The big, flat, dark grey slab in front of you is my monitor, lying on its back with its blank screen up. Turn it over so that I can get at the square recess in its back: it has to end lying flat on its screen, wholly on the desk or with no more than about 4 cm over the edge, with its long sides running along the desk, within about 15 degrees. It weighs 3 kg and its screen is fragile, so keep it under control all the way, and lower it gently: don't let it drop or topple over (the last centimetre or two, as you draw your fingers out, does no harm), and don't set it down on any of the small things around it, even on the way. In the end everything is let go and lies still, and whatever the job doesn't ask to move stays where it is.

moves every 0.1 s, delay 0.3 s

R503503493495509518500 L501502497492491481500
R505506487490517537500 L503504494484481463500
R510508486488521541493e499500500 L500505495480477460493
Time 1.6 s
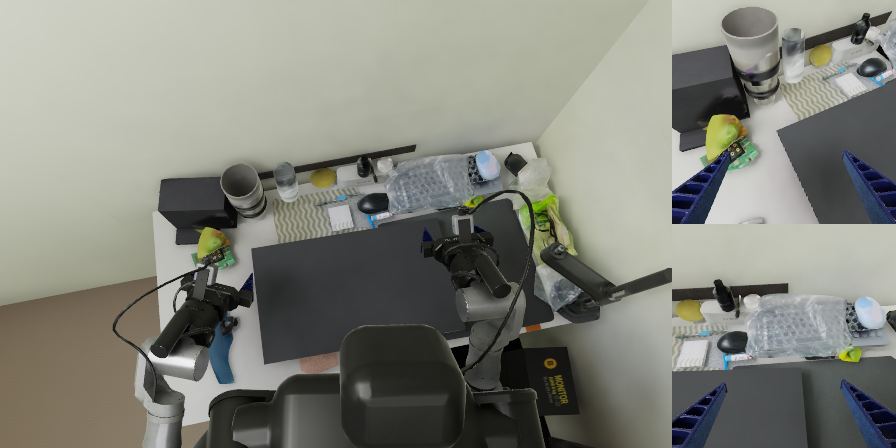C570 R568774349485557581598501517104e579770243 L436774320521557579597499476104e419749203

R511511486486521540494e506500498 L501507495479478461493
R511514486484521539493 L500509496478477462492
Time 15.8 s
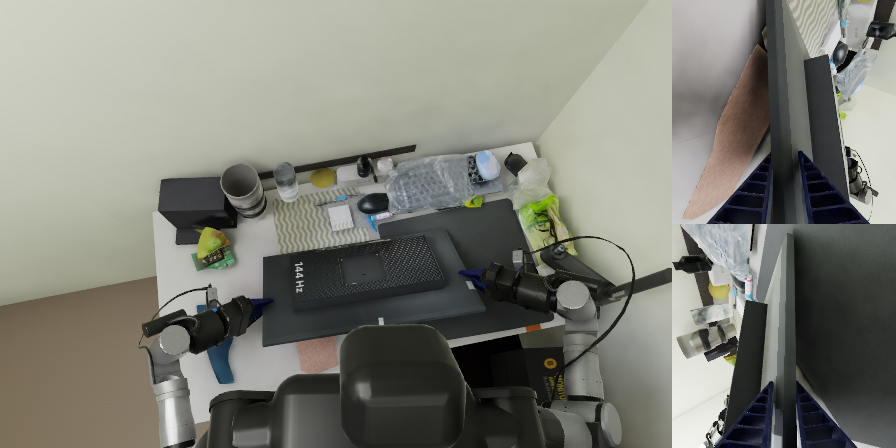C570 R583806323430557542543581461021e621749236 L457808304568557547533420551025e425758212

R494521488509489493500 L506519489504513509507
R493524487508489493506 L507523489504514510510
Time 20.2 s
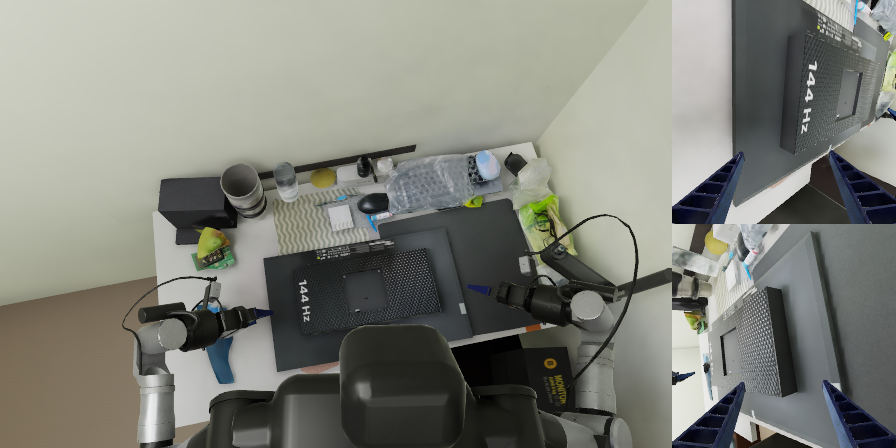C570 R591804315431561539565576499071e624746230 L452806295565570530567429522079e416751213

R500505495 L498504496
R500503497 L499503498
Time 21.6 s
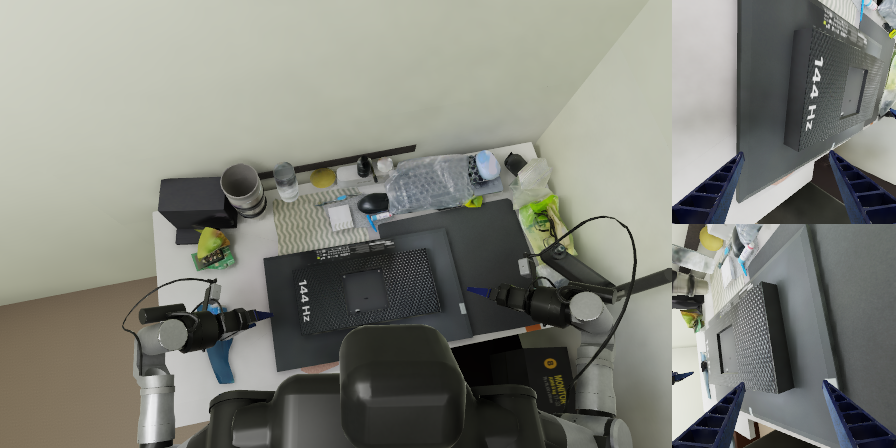C570 R591806313431562538566575498071e624746230 L452807294564571529567430523079e416750212

hold
hold
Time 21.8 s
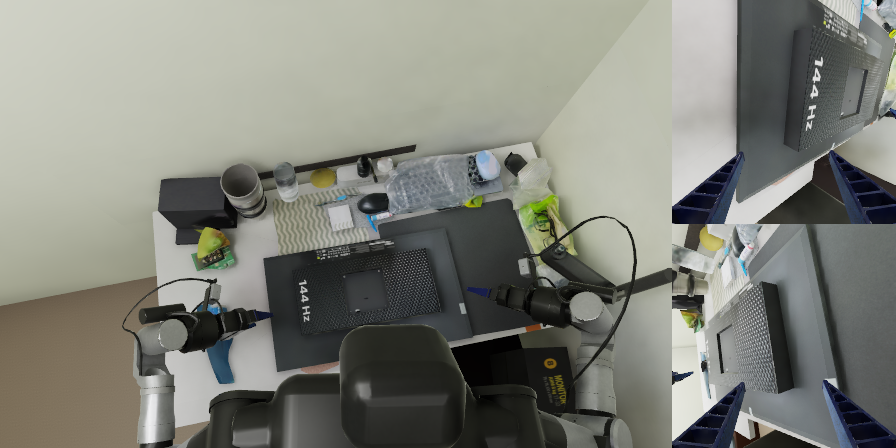C570 R591806313431562538566575498071e624746230 L452807294564571529567430523079e416750212

done
